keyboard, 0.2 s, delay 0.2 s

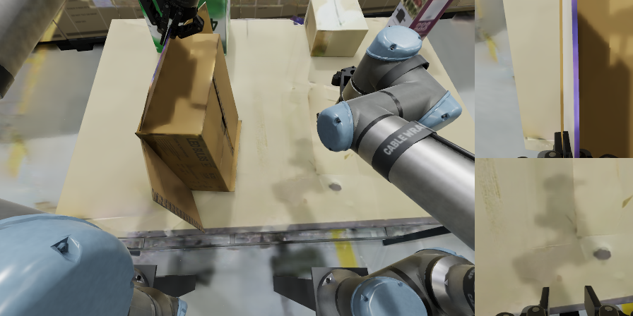R 282 588 360, 1 100 0, 100 -1 -10, 36. L -159 356 470, -47 88 5, 88 47 -8, 5. Camera 900, 1 90 44, 100 -1 0

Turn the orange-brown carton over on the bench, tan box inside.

R> a8 w1 L> a12 f2 w1 x5
